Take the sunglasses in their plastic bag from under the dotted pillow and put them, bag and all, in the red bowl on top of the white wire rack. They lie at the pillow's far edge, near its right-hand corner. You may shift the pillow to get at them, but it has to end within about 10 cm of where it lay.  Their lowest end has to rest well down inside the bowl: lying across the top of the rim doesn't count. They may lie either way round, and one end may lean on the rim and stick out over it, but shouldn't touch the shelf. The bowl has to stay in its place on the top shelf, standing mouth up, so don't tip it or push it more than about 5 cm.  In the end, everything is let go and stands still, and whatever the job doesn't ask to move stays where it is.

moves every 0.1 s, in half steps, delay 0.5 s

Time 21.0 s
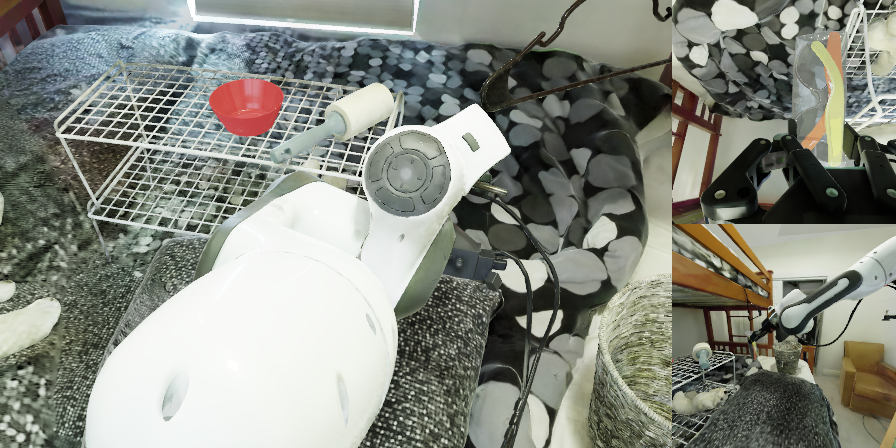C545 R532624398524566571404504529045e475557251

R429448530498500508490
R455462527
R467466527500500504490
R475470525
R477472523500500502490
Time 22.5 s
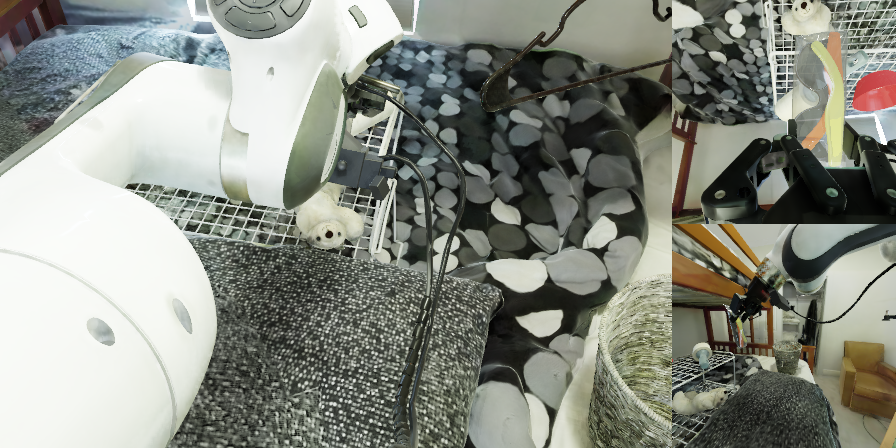C545 R498598402513572568403494525045e464555243

R500492498
R500494498
R500494498
R500494498
R500496496
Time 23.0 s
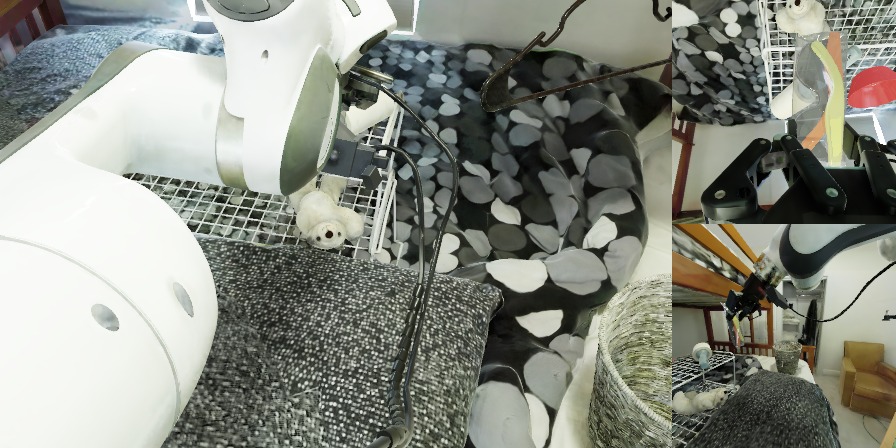C545 R497597404512572568403493525045e465555244

R500496496
R500498496
R500498496
R500498496
R500500496
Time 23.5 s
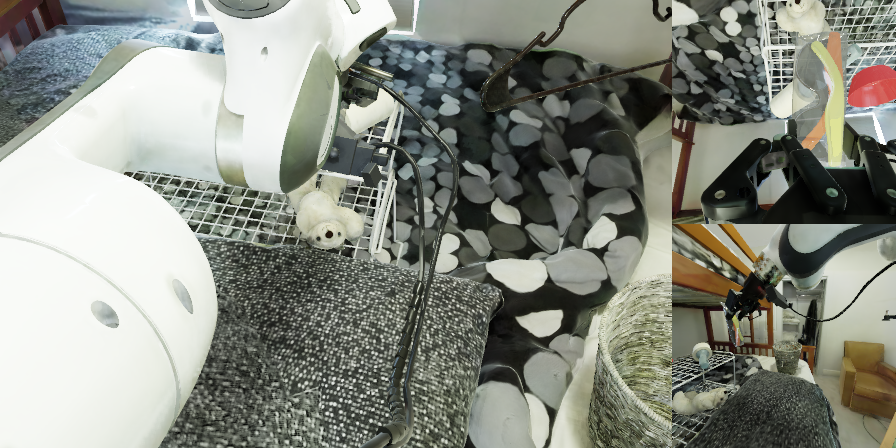C545 R497596404513572568403494525045e465555244

R500502496
R500502496
R500504496
R500504496
R500504496
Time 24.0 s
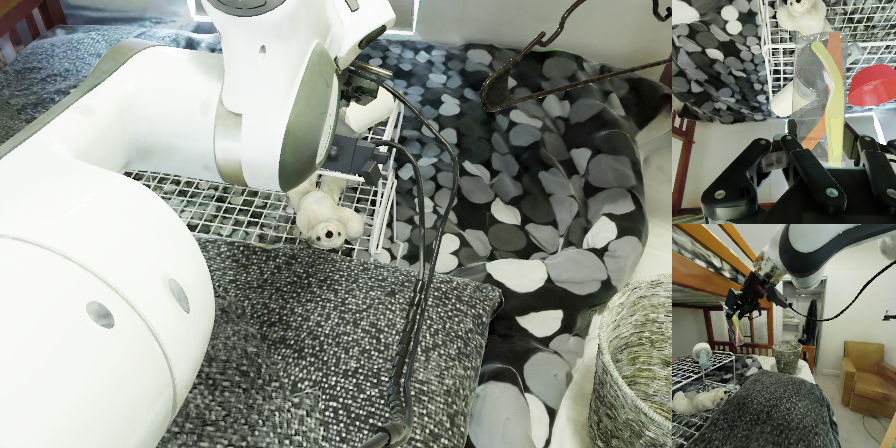C545 R497595404513572568403494525045e464555244

R500504496
R500502496
hold
hold
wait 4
R479498524502500498490
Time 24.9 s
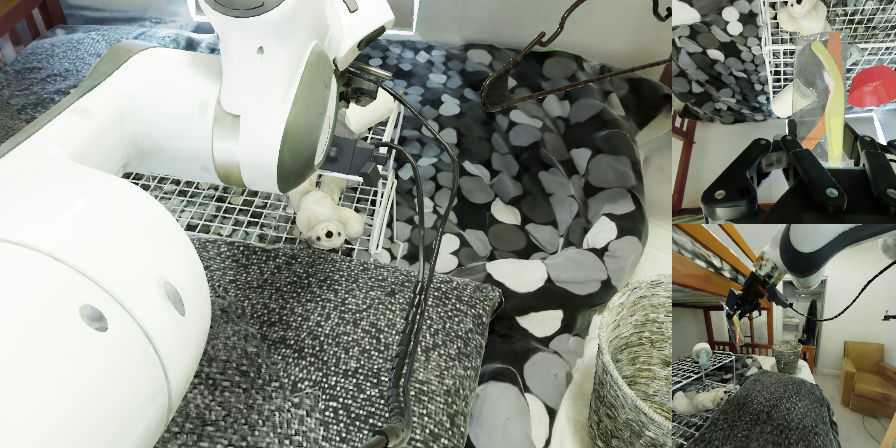C545 R497596403513572568403494525045e464555244

R459496545504498498490
R442494565506498496490
R432490584508496496490
R434486596512496498490
R438484603514496498490
R437484607514496500490
R433482608514494500490
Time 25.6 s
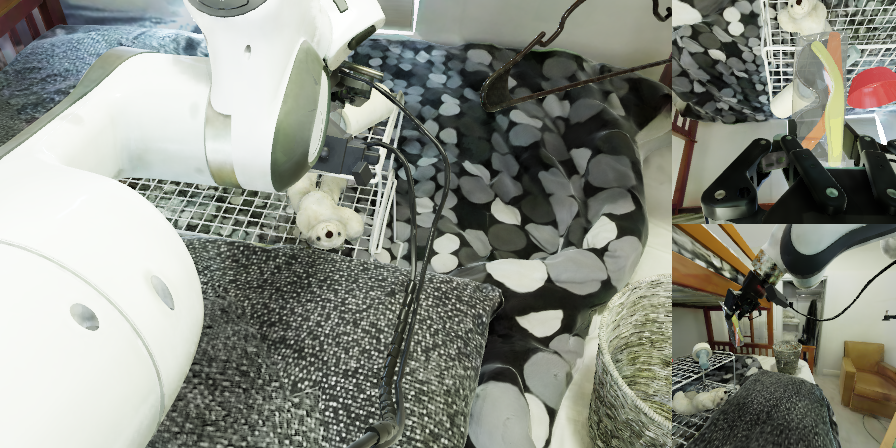C545 R493596404516572567403497526045e464555245

R429484606512494502490
R425486606512492502490
R425488606510494502490
R430492602508496502490
R437500609506496502490
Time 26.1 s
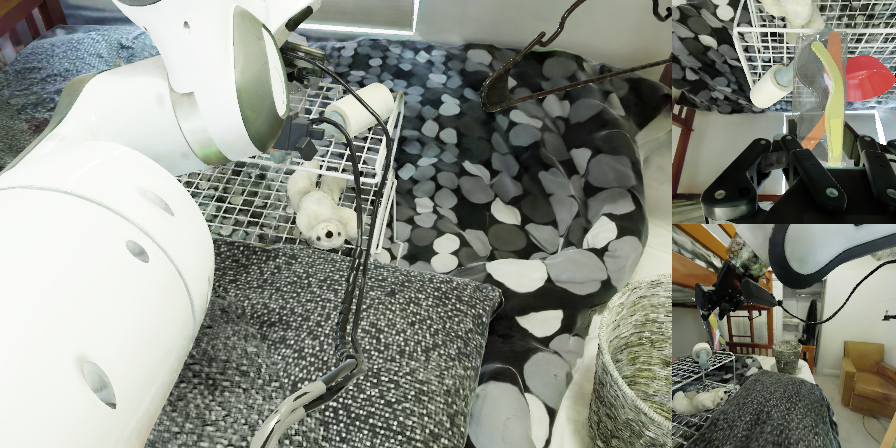C545 R483595415520569570403501526045e469557252

R447506615506496500490
R457512609506498500490
R475528611
R489542610
R498542598
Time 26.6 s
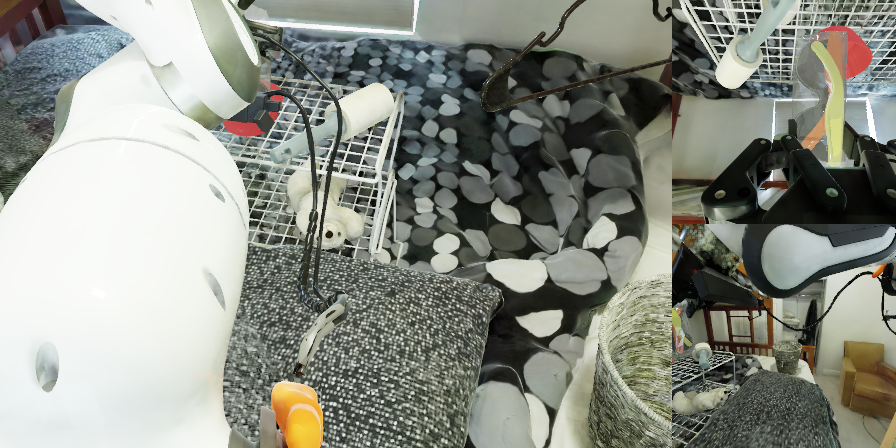C545 R469593430519564575403501524045e475562266

R500548582498498502490
R498552568496498502490
R495538550
R493536540494496500490
R491536532494496498490
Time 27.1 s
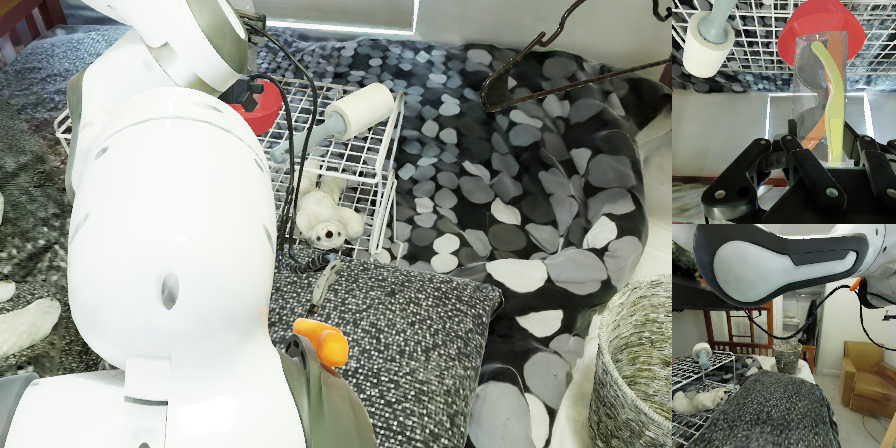C545 R465596443519562576403501523045e477570278

R491536528494496498490
R487528524494496498490
R489528524496496498490
R489524522496496498490
R489526522496496498490
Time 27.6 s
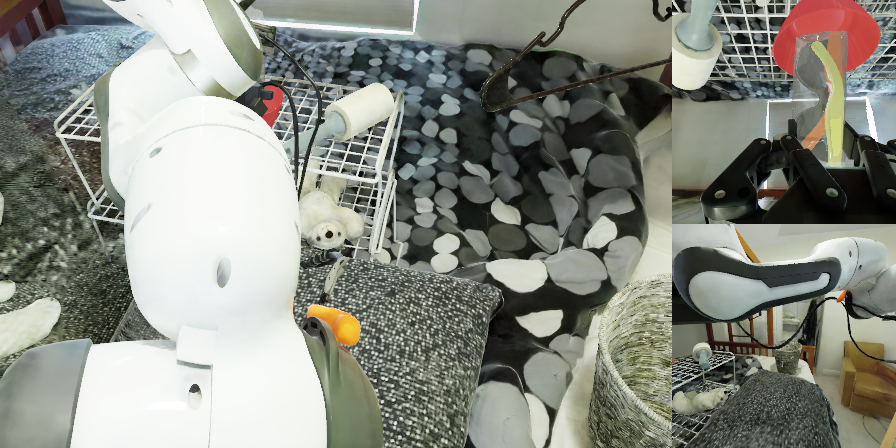C545 R467605450518565574403499524045e478577287

R490528520494494498490
R490528520494494498490
R488528520494494498490
R488522520496496500490
R486516520
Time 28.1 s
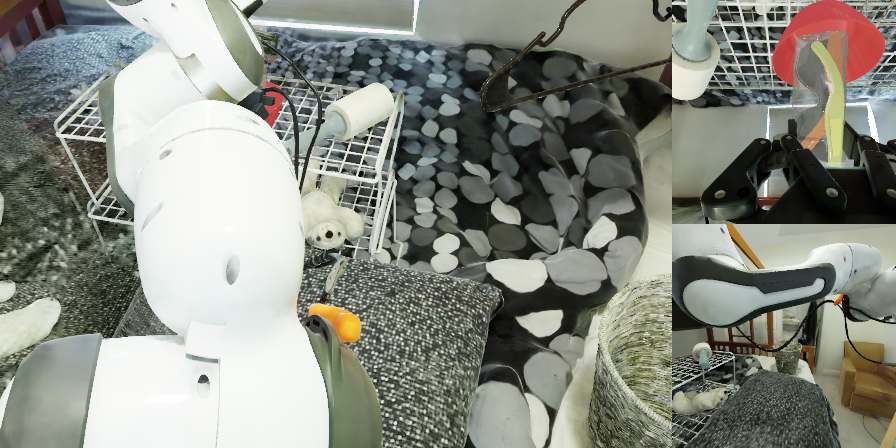C545 R467609451518567572403499525045e479579289

R486510518
R486508518
R486508516
R486510516
R488510516
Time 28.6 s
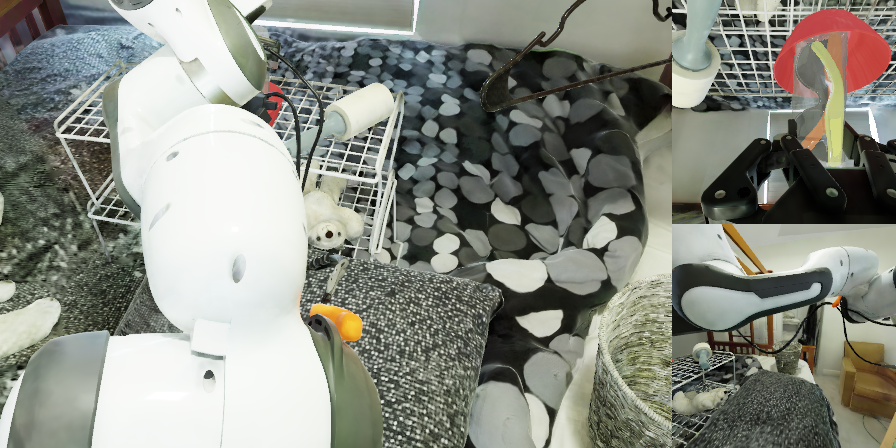C545 R467612452518568571403500524045e479580290

R492508512
R498504508
R502498502
R502496498
R502496496
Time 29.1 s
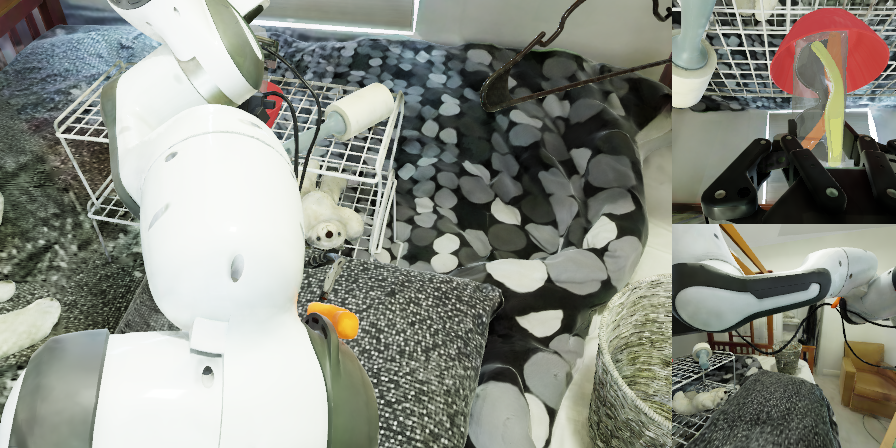C545 R466613453518568571403501524045e478581291

R500498496
R500500496
R500500496
R500500496
R498500496
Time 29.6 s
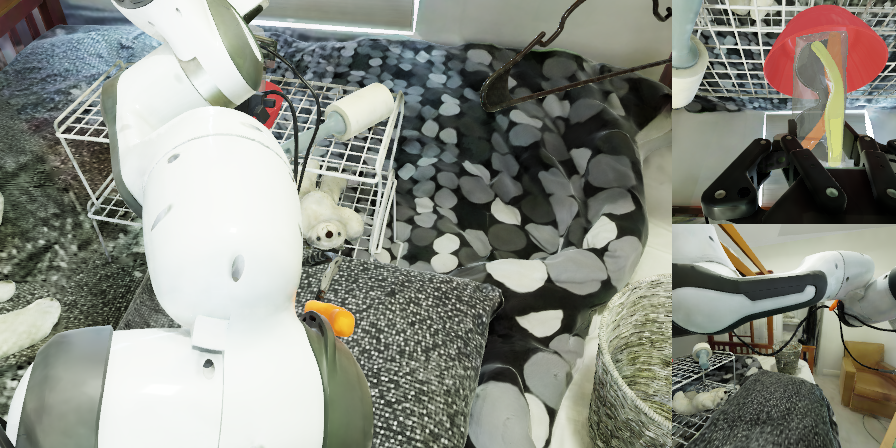C545 R466613455517569571403500523045e478583293

R498500496
R500500496
R500500496
R500500496
R500500496
R500500496
R500500496
R500500496
R500502496
R500502496
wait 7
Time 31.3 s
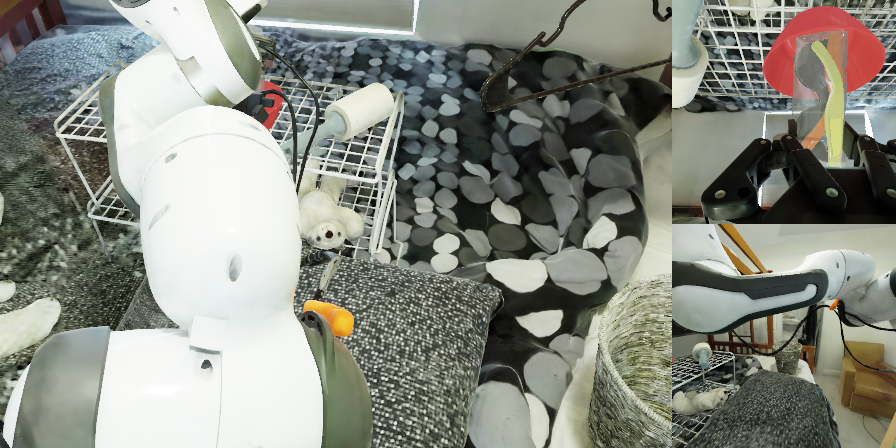C545 R465613454517569571403501522045e477583292

hold
hold
R498500502502500500538
R498500502502500500538
R498500502502500500538
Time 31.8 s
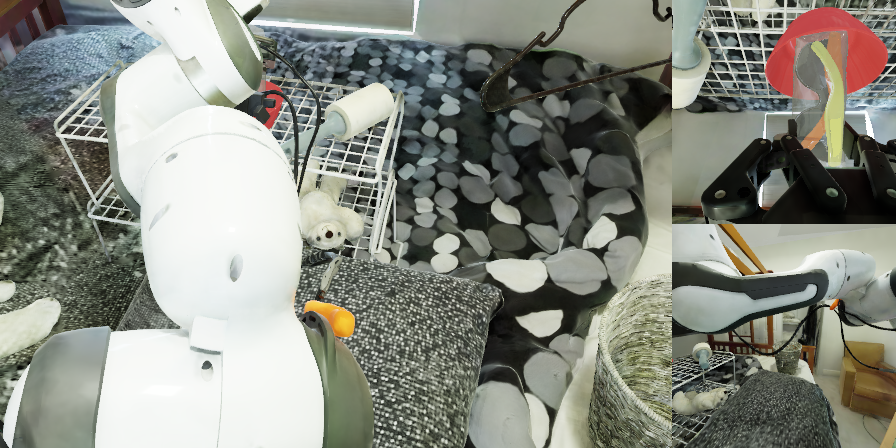C545 R466613454517569571403501523045e478582292

R500498502502498500529
R500498502502498500520
R500498502502498500511
hold
hold
hold
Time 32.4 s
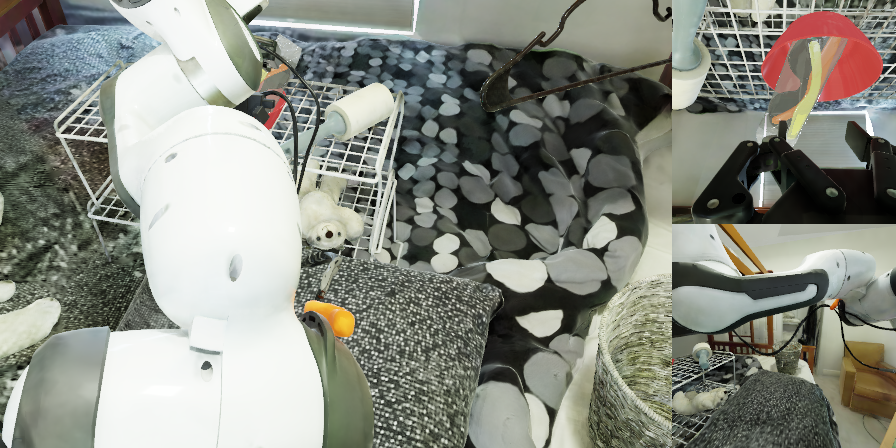C545 R466613454517569570403500523067e478582292

hold
hold
hold
hold
hold
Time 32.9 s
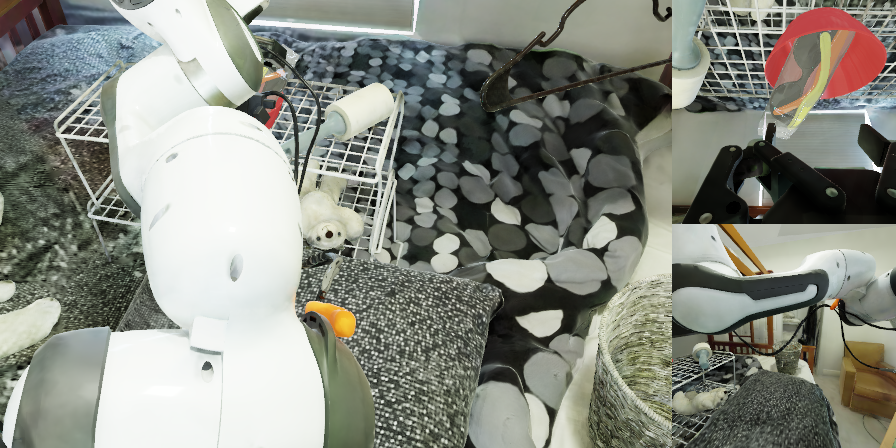C545 R466613454516568571403500522082e478582292

R493476474
R487450448
R482428424
R478416407
R478416397496502500506
R479422393496502498506
R486454418494502498505
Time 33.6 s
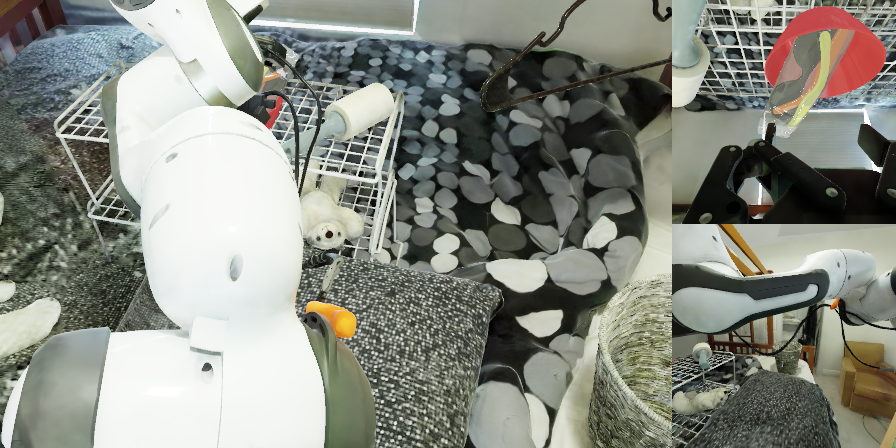C545 R465611453516568572402500522082e478579289

R495482444492500496500
R499504468492500498500
R502514486492500500500
R500514494494500500500
R498508496
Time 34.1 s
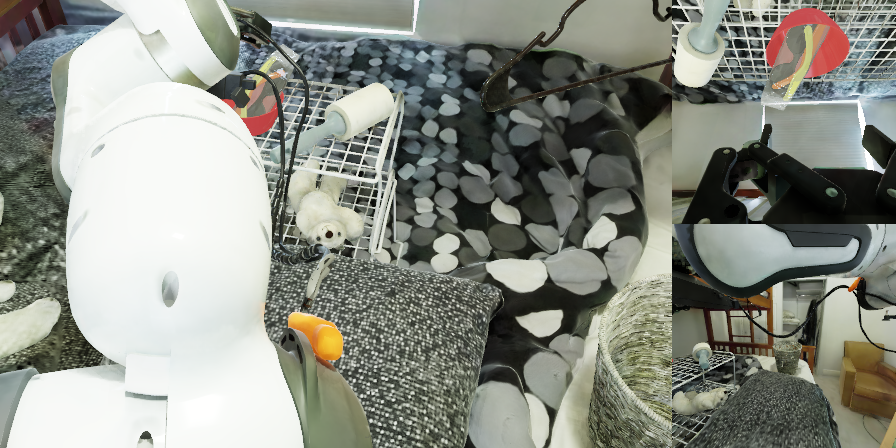C545 R461594438516566573403499522089e476569278

R496502498
R496498498
R498496500
R500494502
R502494504
